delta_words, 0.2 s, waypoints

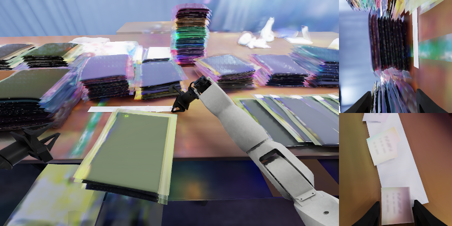R 17 499 574, -63 76 13, 27 6 96, 37. L -445 393 337, 34 17 92, -5 99 -16, 49. Base. Head 0 44. Camera 513, -1 68 73, 100 2 0

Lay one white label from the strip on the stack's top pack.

R right 5 up 17 near 3 tipright 1 close 12 L right 0 open 1 B500500500 E500500
